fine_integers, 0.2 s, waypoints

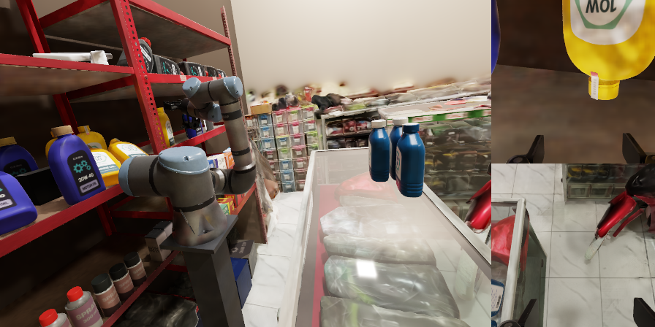R 381 -453 255, 47 -2 -88, 1 -100 2, 88. L 491 752 218, 33 91 26, -94 34 0, 75. Camera -464 40 178, 89 36 -27, 32 -93 -16
38064,-45300,25492,30296,162,7589,8757,49124,75161,21799,-7912,11341,10331,7489

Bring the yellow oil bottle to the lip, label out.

38064,-45300,25491,30296,163,7589,8760,48703,75498,21378,-8140,11293,10662,7492
